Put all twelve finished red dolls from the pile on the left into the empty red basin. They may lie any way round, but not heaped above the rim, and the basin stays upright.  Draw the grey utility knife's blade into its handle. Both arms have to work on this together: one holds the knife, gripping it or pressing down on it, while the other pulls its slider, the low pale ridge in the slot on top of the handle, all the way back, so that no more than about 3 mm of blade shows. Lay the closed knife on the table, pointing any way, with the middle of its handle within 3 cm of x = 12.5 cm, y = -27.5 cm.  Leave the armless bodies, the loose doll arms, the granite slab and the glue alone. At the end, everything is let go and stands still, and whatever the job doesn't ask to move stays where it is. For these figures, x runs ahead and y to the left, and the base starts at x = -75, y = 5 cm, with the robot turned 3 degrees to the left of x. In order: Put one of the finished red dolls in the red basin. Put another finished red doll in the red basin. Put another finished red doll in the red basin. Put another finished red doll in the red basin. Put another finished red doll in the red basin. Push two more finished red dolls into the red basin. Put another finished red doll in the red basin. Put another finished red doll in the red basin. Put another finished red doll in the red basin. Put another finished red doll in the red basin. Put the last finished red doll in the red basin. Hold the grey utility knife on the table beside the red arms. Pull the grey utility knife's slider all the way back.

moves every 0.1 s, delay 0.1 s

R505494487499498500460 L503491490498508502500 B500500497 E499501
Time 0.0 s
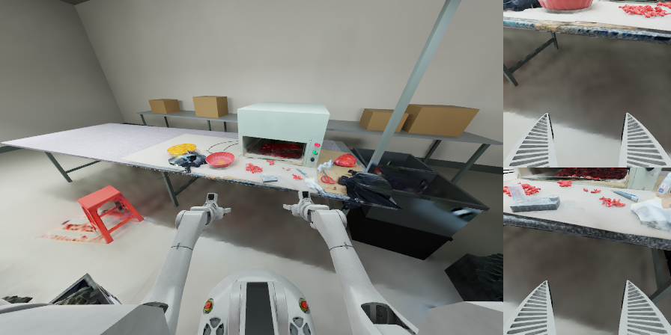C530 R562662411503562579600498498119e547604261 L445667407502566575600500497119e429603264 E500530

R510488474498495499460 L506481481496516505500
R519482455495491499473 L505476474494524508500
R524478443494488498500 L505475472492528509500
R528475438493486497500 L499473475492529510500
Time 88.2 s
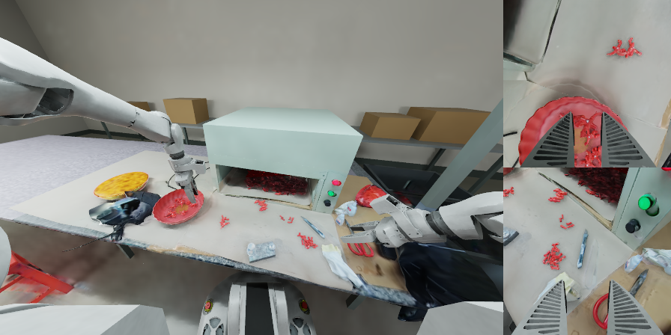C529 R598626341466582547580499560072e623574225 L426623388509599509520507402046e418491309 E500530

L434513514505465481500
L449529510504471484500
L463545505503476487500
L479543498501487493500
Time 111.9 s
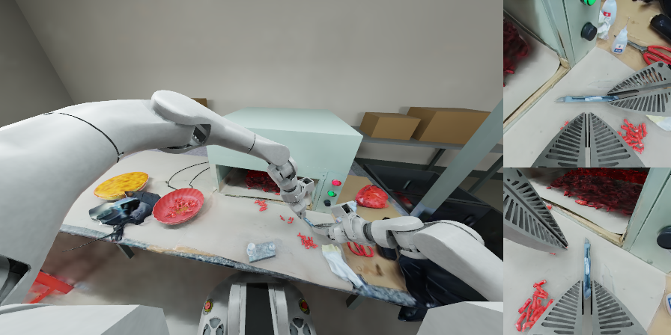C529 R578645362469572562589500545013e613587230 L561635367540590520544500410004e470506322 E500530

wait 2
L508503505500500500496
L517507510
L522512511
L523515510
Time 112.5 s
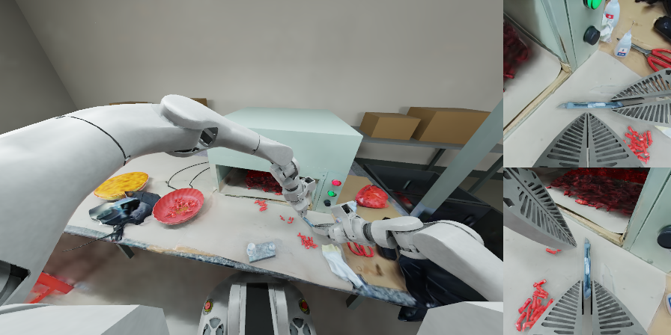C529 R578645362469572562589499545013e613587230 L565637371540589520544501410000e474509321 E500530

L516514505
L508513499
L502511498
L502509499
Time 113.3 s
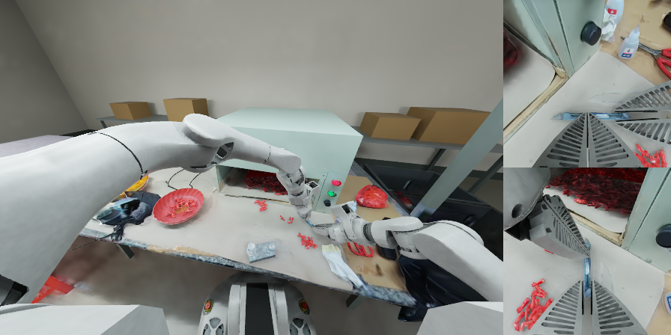C529 R578646363470572562589499545013e613587230 L570643372539590521544502410000e481516320 E500530

L507501484
L508501482
L508501483
L508501483
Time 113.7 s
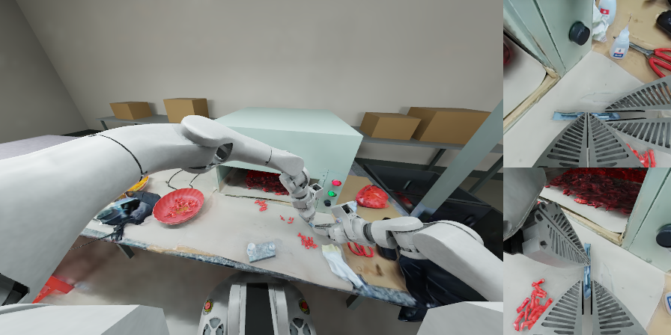C529 R579646362470572562590499545013e613587230 L572643368539590521544502410000e480517320 E500530

L507501487
L506501489e498506501
L505490490497501499500e495499502
L503480493497501499500
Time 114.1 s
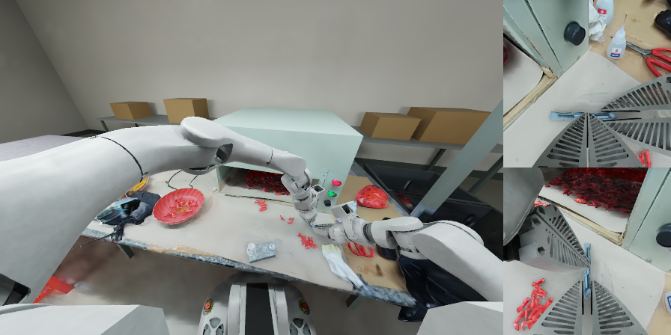C529 R578646362469572562589499545013e613587230 L573643366539590521544502410000e480517320 E500530

L500484500
R502501500 L501492501
R502501500 L502497498
L503497498
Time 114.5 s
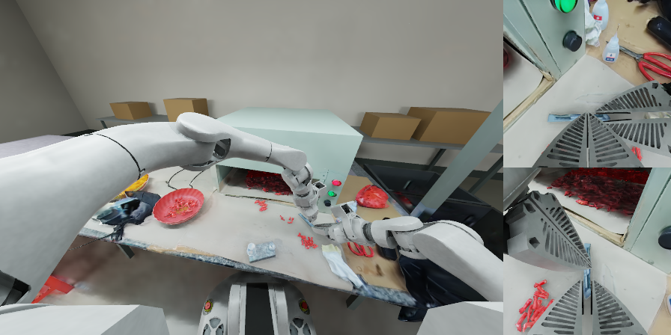C529 R578645362469572562589500545013e613587230 L573639366539590520543501410000e478515321 E500530

L503498498
L503498498
L502498499
L502498500
hold
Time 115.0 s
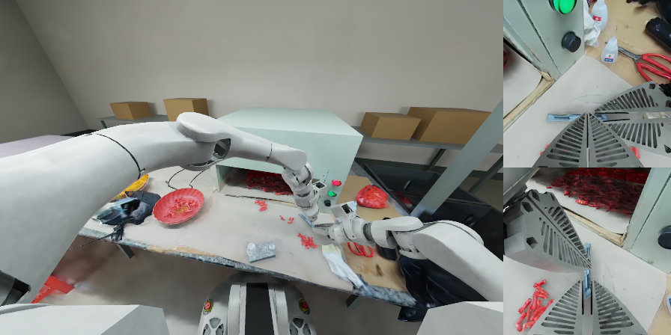C529 R578645362469572562589499545013e613587230 L573639365539590519543500410000e478514321 E500530

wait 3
R500500500501500500521 L491494496
R500500500500500500521 L483489492
R502487499500500499518 L474483491
R502474499 L470479490
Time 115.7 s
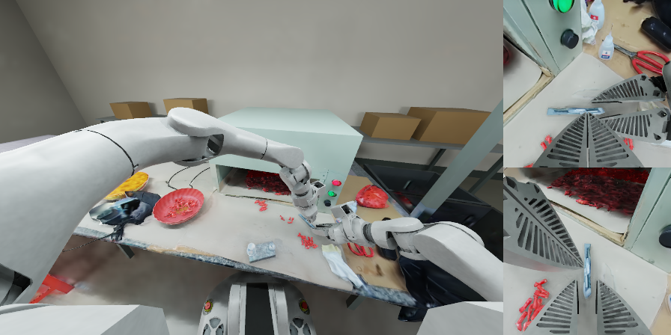C529 R578645362469572562589500545031e613586230 L569636362539590519543500410000e472512322 E500530

R503463492 L467478490
R507461483 L467478491
R505471478e511486487 L473481493
R503480479e512484486 L479484495
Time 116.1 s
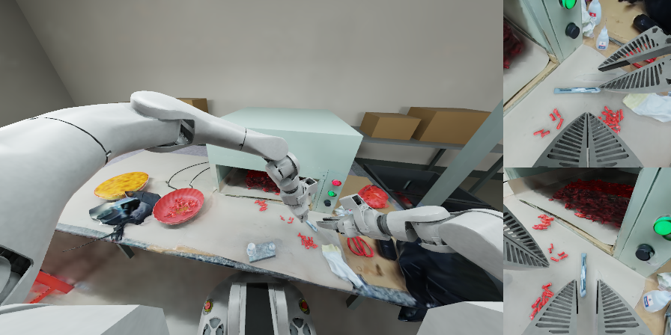C529 R581630359470572563590498545033e615585230 L557628356539590519543500410000e459505324 E500530

R502492488 L489491498
R499500494 L497496502
R499501497 L500499502
R499501498
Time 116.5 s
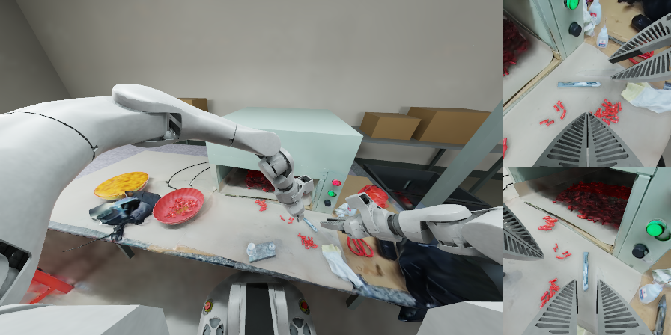C529 R582627355470572562589499545033e618581227 L553625355539590519543500410000e453502323 E500530

hold
hold
hold
hold
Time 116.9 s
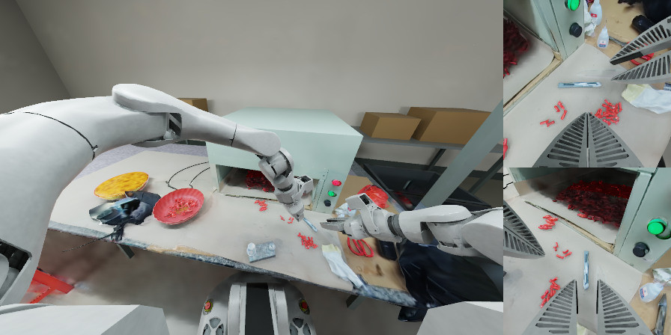C529 R582627355470572562589499545033e618581227 L553625355540590519543500410000e453502323 E500530

hold
hold
hold
hold
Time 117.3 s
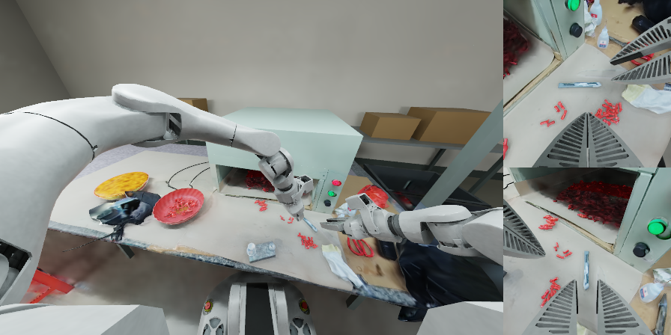C529 R582627354470572562589499545033e618581227 L553625355540590519543500410000e453502323 E500530

hold
hold
hold
hold
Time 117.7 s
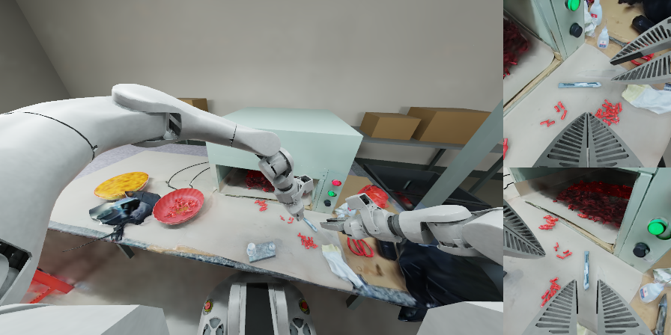C529 R582627355470572562589499545033e618581227 L553625355540590519543500410000e453502323 E500530

hold
hold
hold
hold
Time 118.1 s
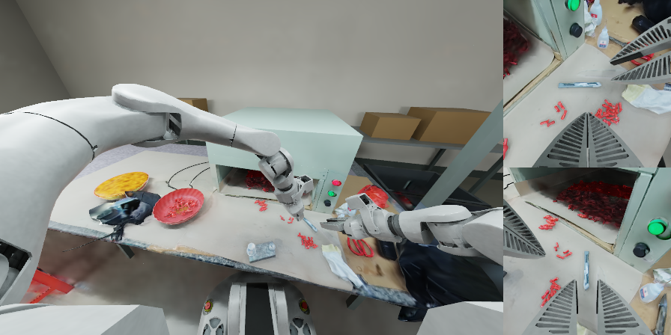C529 R582627355470572562589499545033e618581227 L553625355540590519543500410000e453502323 E500530

done
